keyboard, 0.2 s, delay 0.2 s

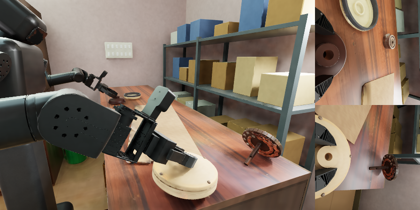R 78 266 415, 68 57 46, 55 0 -83, 44. L -329 295 1326, 82 57 7, 9 -1 -100, 78. Camera 352, 0 27 96, 100 1 0

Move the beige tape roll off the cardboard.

R> f3 x39
